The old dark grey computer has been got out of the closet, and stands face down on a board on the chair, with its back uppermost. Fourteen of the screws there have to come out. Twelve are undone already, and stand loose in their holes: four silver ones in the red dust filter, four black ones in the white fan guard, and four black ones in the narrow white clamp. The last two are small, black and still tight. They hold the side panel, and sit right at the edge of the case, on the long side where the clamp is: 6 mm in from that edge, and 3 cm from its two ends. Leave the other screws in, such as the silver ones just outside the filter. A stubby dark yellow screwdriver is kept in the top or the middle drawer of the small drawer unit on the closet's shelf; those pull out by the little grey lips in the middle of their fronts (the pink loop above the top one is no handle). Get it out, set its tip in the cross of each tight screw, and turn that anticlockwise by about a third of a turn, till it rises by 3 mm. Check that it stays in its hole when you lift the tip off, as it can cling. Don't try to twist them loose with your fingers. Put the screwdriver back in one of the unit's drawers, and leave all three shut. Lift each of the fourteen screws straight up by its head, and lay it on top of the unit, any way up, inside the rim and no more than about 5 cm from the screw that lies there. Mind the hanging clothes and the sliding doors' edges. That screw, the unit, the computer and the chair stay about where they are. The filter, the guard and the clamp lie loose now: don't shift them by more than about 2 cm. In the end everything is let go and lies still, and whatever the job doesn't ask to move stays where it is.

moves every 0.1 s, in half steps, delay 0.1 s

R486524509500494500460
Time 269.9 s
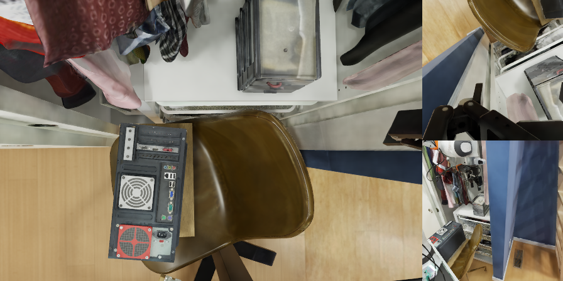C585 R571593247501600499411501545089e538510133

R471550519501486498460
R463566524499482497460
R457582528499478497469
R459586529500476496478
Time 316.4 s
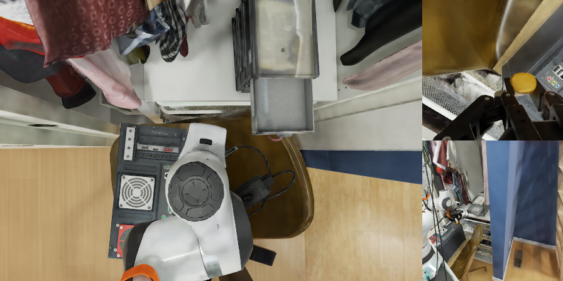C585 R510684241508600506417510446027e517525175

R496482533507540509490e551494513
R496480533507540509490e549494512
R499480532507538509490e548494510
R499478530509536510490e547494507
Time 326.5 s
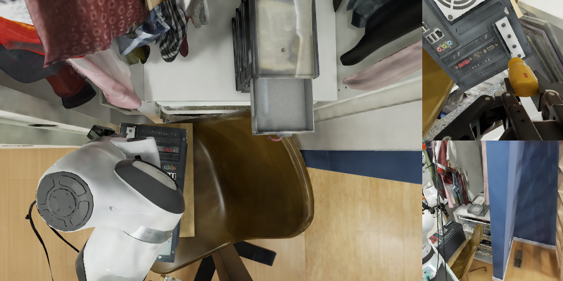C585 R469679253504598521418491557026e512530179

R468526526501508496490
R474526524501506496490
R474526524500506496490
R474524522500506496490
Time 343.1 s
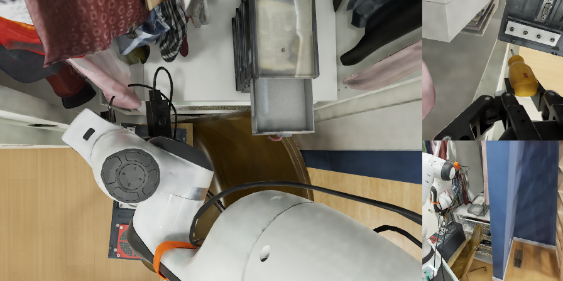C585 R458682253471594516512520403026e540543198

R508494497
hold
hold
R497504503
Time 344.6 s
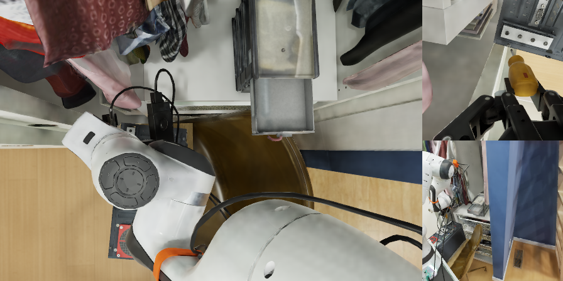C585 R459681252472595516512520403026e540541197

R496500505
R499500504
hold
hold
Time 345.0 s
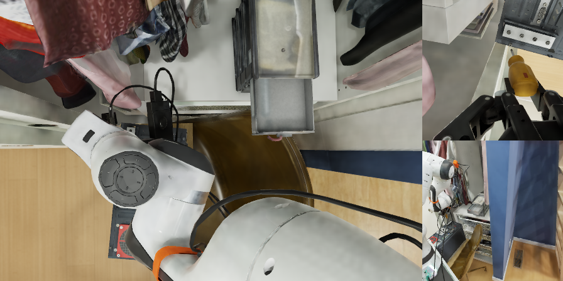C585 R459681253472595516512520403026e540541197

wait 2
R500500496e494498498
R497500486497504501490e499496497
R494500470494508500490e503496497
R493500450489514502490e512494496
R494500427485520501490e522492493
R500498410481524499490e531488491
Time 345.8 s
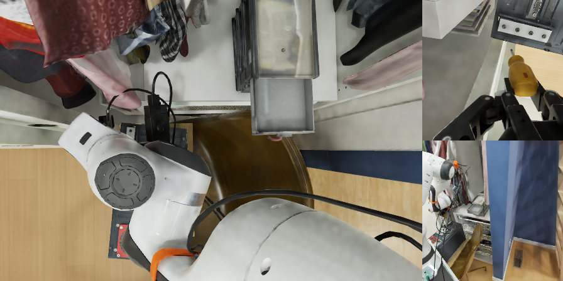C585 R456681249471595513508516402026e541541197

R505494397479526498490e539486487
R510488390479530498490e545484483
R511484387480532497490e550482481
R515478384480536497490e552482477
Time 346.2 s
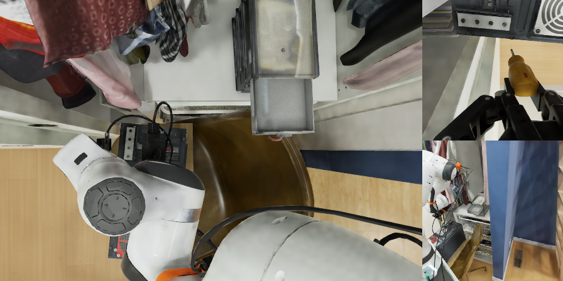C585 R454680234471596507495506400026e546541196

R516474386482538495490e552480475
R519470389485538494490e554478471
R524468393490538494490e553478469
R527466401492538493490e553476467
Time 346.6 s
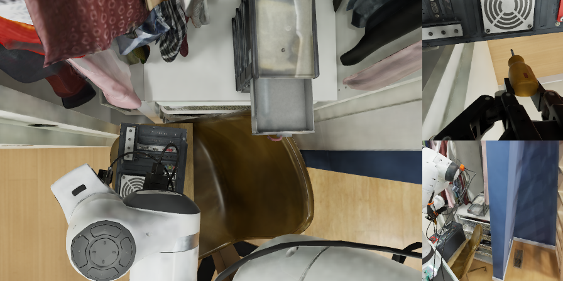C585 R454676218473596503478497403026e553539194

R531464409496540494490e552476464
R533466420498540495490e549476461
R535468430502538494490e547476460
R536470441504536495490e543478461
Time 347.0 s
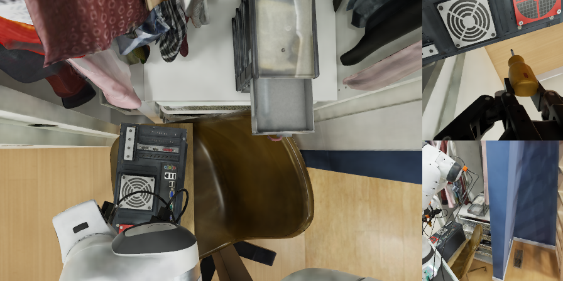C585 R456671205476597504461494408026e560537190

R536474450508534497490e540478462
R535476460510532497490e536480462
R534480468509530499490e530482467
R529484475509526499490e525484469
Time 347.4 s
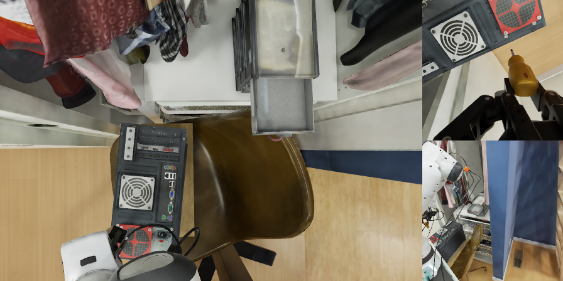C585 R459667198478597510448497415026e565535186

R525488484507522498490e518486475
R521492491507516498490e512488481
R514496497506510500490e508492486
R511498500506508500490
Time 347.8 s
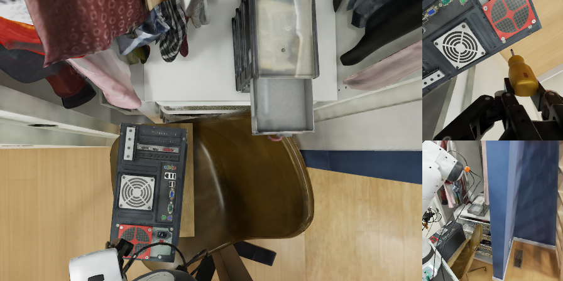C585 R461665196479597513442498419026e567534184

R510498502504506500490
R510498502504504500490
R509498504504504500490
R509500504
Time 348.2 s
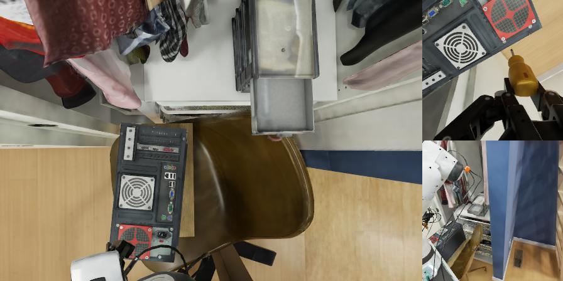C585 R461665196479597514440499420026e568534183

R508500501
R504500501
hold
hold
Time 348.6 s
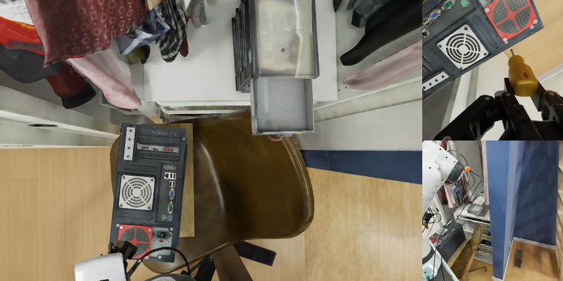C585 R462665196479597515439499420026e568533183

hold
R488524487
R477546472
R466566459
R467560464
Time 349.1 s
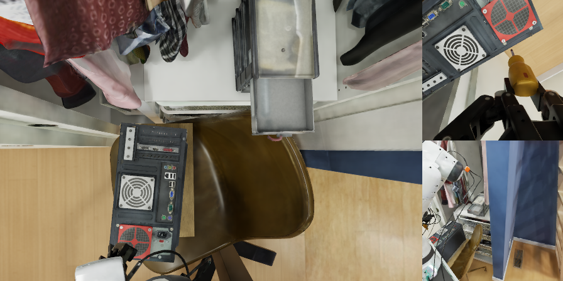C585 R461669192479596516440500420026e565534185

R461556474
R462550483
R465548486
R469546486
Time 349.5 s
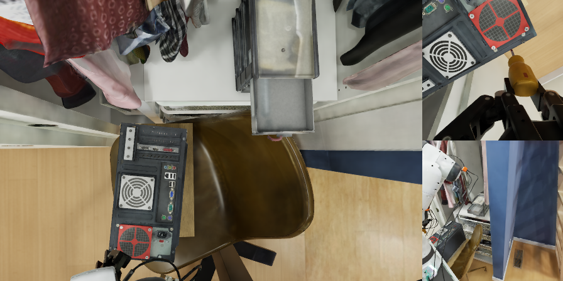C585 R457675189480596518440502420026e557538192

R472542485494500500490
R476538484494500500490
R478536485
R480534484
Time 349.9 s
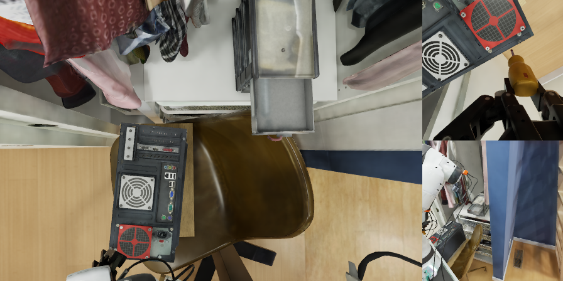C585 R455679188480596518439502420026e554542196

R482534485
R482534485
R486532486
R490526488
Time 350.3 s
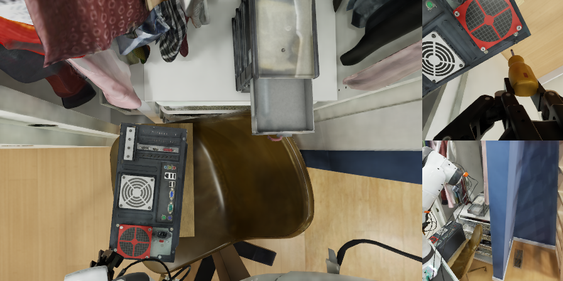C585 R453681187479596518439502420026e553544198

R492522488
R495520490
R495520490
R497520490
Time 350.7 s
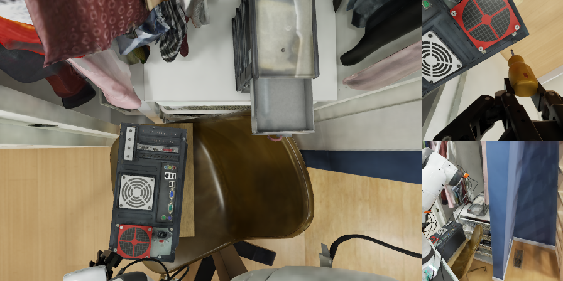C585 R453682187479596517439501421026e552546199

R495518492
R494512493
R495506496
hold
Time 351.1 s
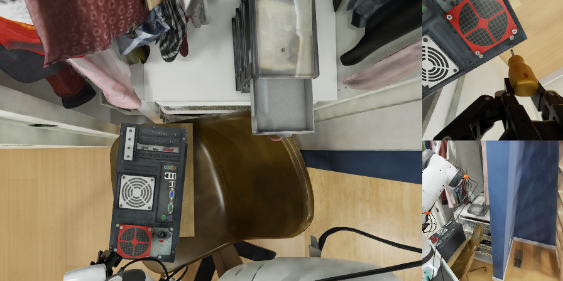C585 R452684186480597515439500420026e551548201

hold
R504498501
R504498501
R504498501
R504498501
R504498501
R504498501
R504498501
R504498501
R504498501
R504498501
R504498501
R504498501
R504498501
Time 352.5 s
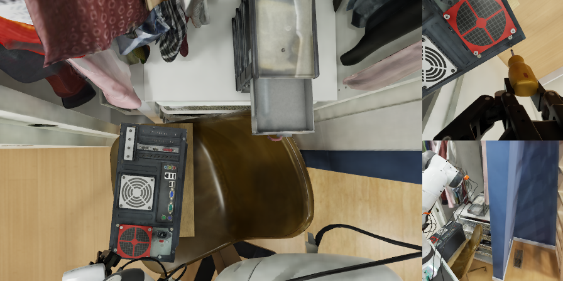C585 R452684186480597515440500420026e551548201

hold
hold
hold
R501498496
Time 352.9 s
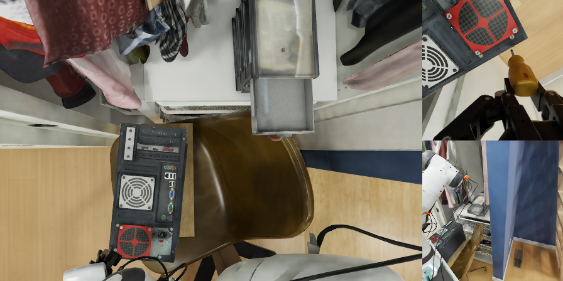C585 R452684186480597516440500420026e552548201

R501498496
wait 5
R496500499
R497504497
R497506497
R497508497
R497510497
R497512497
R497514497
R497516497
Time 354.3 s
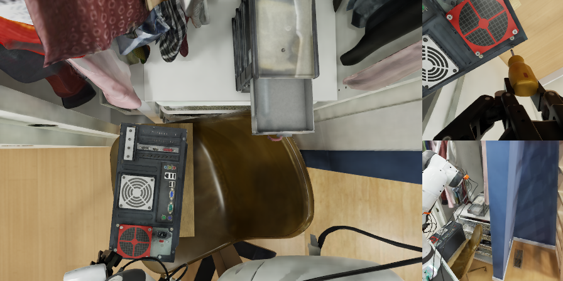C585 R452684186480597516440501420026e552548201

R498516495
R498518495
R496518494
R496518494
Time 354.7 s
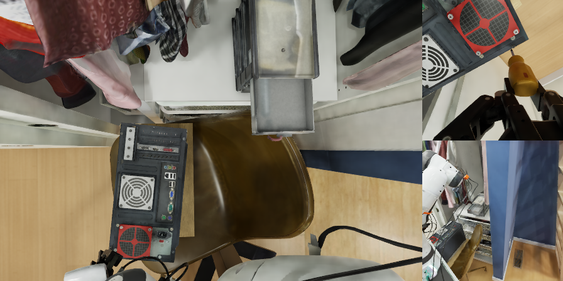C585 R453684186480597516441501420026e552548201

R494518493
R494518493
R492518493
R492518493
R491516495
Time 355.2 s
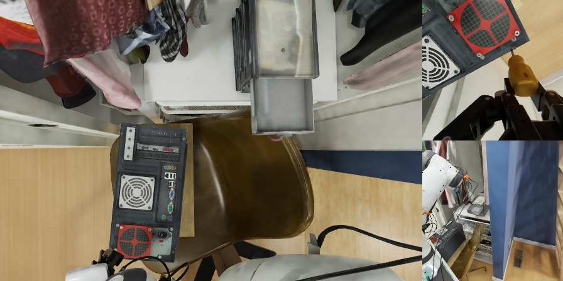C585 R453685185480597516440501420026e551548201

R490512498
R490508503
R493506506
R496504505
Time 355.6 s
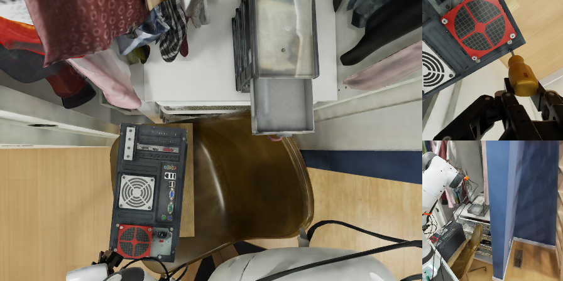C585 R452687185479597515440500420026e550550203

R499502504
hold
hold
R502502501
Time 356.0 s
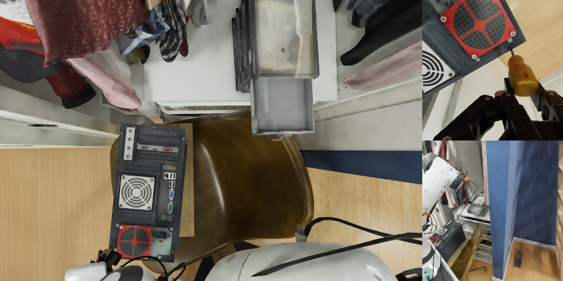C585 R451687185479597515440500420026e550551203

hold
hold
R502504501
R502504501
R501504503
R501504503
R501506503
R501506503
R500500500
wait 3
R502492501e504494495
R505480504e511480487
R509472505e513474482
R509472505e513474482
R507474505
R508476501
R507476498
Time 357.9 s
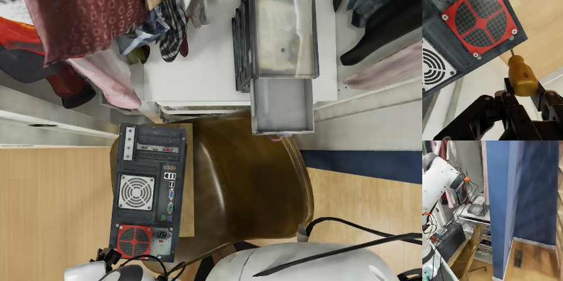C585 R451687186479597516439500421026e551551203

R506476496
R506476496
R508480497
R510486495
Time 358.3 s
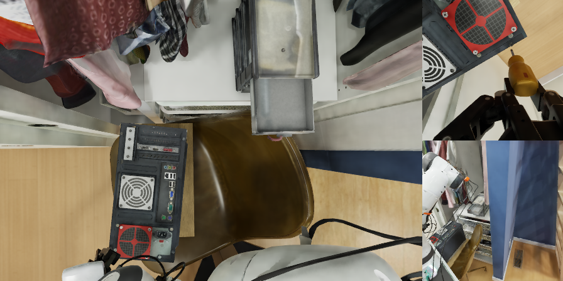C585 R451685186480597516439500421026e551550202

R508492495
R504496495
hold
R494500498
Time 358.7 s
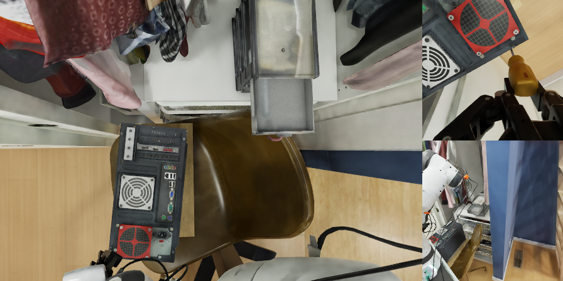C585 R453684186481597516440501420026e552548201

R494500500
R496502500
R496502500
R497502501
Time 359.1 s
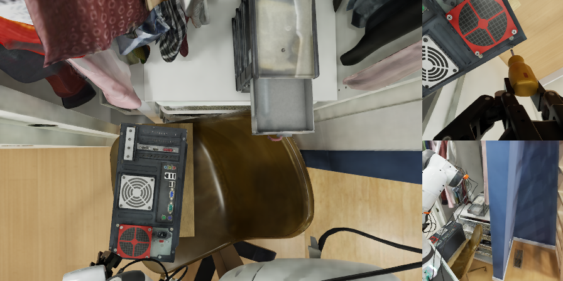C585 R452683186480597516440500420026e552548201

R497502501
R497502503
R497502503
R497502501
R497502501
R497502501
hold
hold
hold
R499504497
R499504497
R499502497
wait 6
R499504502
R500506500
R498508499
R496510499
R496510499
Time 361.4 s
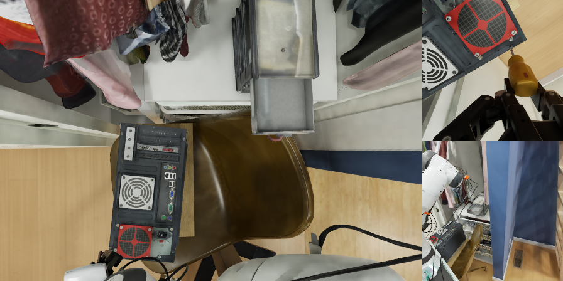C585 R452684185480597515439499421026e552548201

R496510500
R497508501
R497508501
R497506501
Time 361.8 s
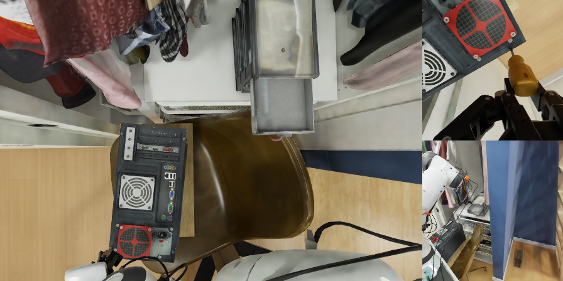C585 R452686185480597514440499420026e551549202

R497506501
R497506501
R497506501
R497506501
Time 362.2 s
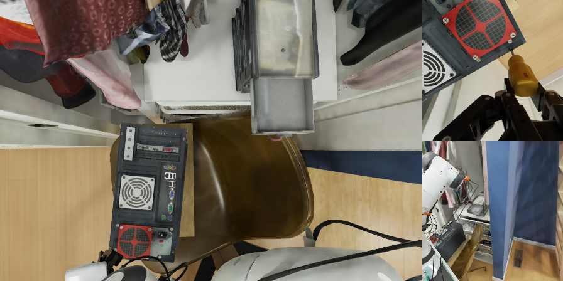C585 R452686185480597514440499420026e551550202

R497504501
R497504503
R497504503
R497504503
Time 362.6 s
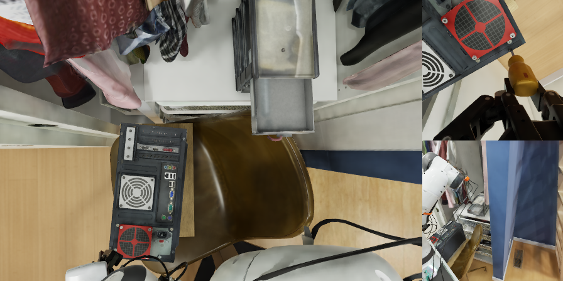C585 R452686185480597514440499420026e551550203

R497504501
R499504502
R501504503
R501504503
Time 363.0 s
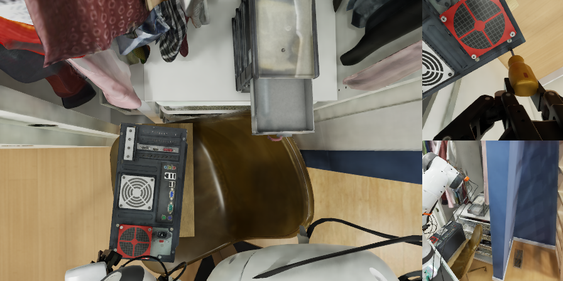C585 R452687185479597515440500420026e550551203

hold
hold
R501504503
hold
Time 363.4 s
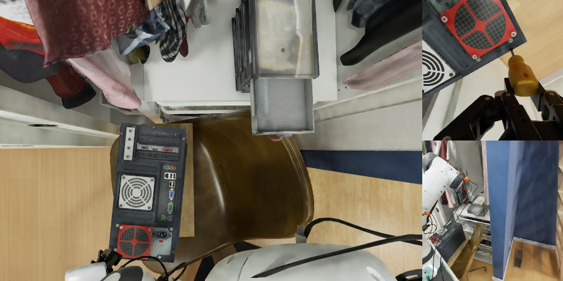C585 R452687185480597516440500420026e550551203

hold
hold
R499502502
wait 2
R499504502
hold
R499504502
R499504502
R499504502
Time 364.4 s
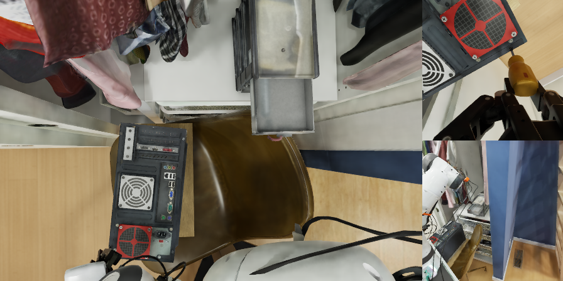C585 R451688185479597516440500420026e550552203

R499504502
R502504501
R500500500
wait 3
R503502499
R503504497500498500490
R503504497500496500490
R503504497500492500490
R506504496500488500490
R506504496498482499490
R508502495498474499490
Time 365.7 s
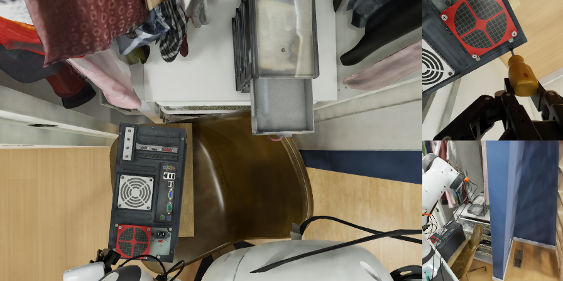C585 R451688185479596516443501418026e550552204

R511502494498468499490
R513500494498458499490
R517500494496452500490
R519498496496446500490
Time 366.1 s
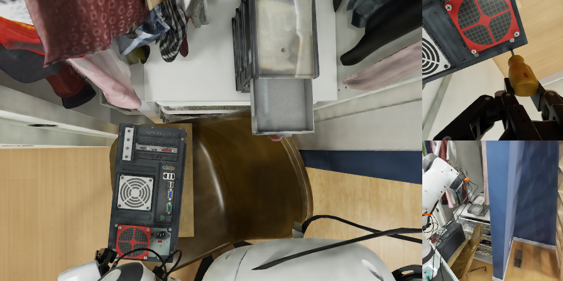C585 R450688184476596512458501409026e550552204

R519496496496446499490
R519496496497444497490
R518496498497444497490
R518496498497444497490
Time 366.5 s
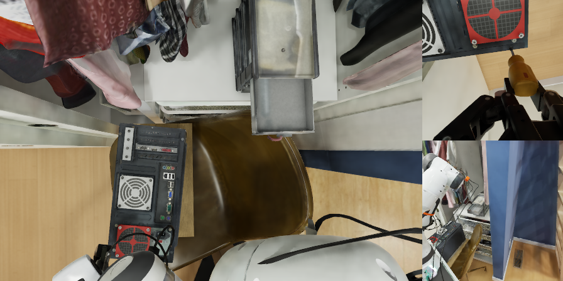C585 R450688184473596505485501401026e551551203

R518496498499444497490
R515496499499444497490
R515496499500444496490
R515496501501444496490
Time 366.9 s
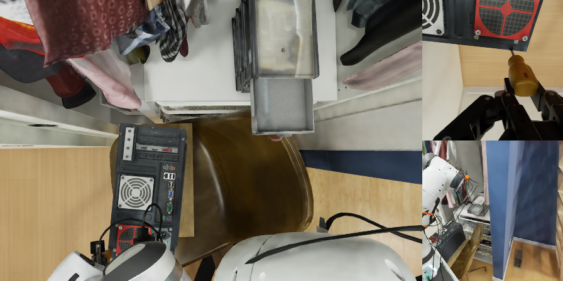C585 R451688184473596496512500401026e551550203

R515496501501444496490
R515498501501444498490
R516498502500444500490
R516498504502444501490
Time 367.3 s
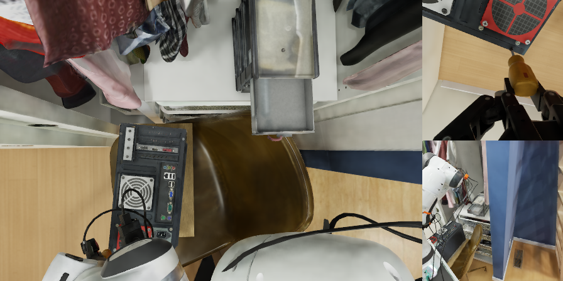C585 R451688184476596490539500408026e550550202

R514498503501444503490
R510498502500446504490
R509500504500446504490
R509500504499446504490
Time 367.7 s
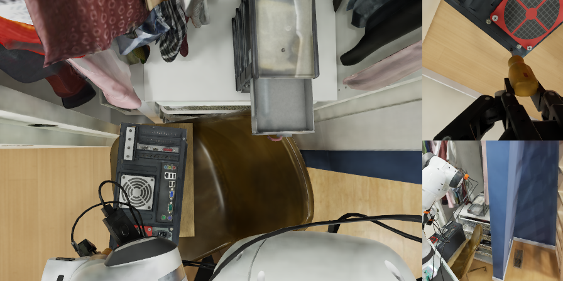C585 R452688183478596485563502422026e551550203

R509500505499444502490
R509500505499444502490
R510500508499444502490
R510500508499444502490
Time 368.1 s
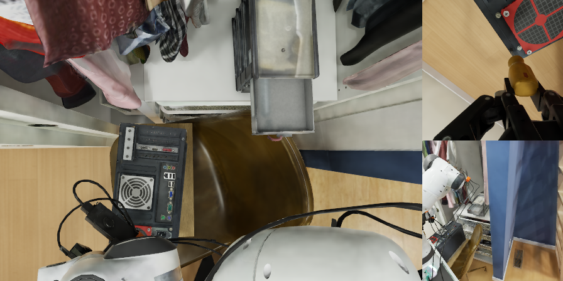C585 R452688183481596480582504442026e553553204

R511498511499442502490
R511498511499442502490
R511498511499442504490
R510496512499444504490
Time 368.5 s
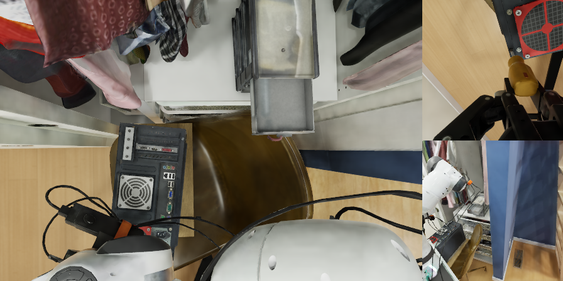C585 R453688183487596477594505467026e555556205

R510496512500444504490
R510496512500444504490
R508496512500444504490
R508494512500444504490
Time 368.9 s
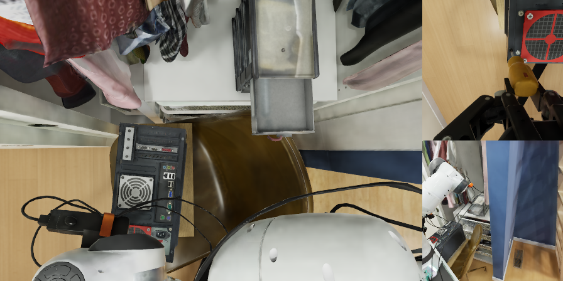C585 R453688183492597476600507495026e555558206

R506494511500444504490
R505494510499460502490
R503494510497476501490
R503494510497488501490
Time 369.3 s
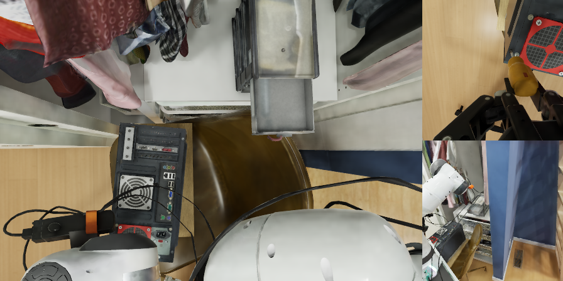C585 R454688183496597476598508516026e555560207

R503494510497492501490
R500500500500500500490
hold
hold
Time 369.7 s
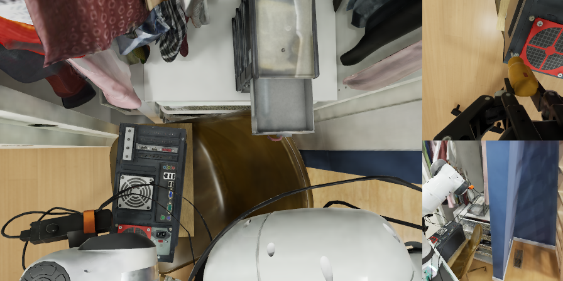C585 R454688183496597476598508517026e555560207

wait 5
R500496500
R502494501
R501492503
R501488503
R501484503
R501478503
R503472503
R503466503
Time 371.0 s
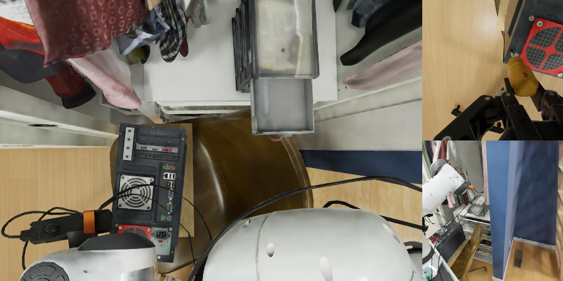C585 R454688183496597476598508517026e556560207

R503466503
R501468503
R504470501
R503474499
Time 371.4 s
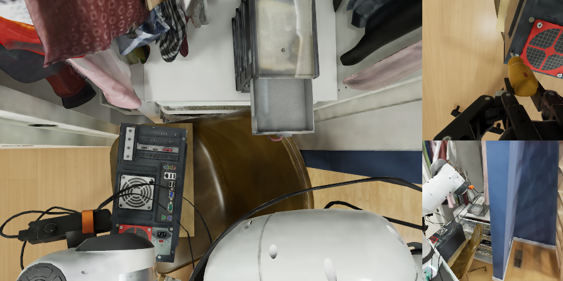C585 R454687184496597477598508517026e556560206

R503474497
R503474497
R505478498
R508484497
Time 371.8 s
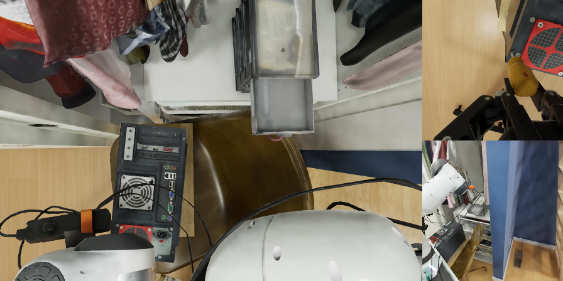C585 R453684184496597476598508515026e557559206

R510492495
R508498497
R503500497
hold
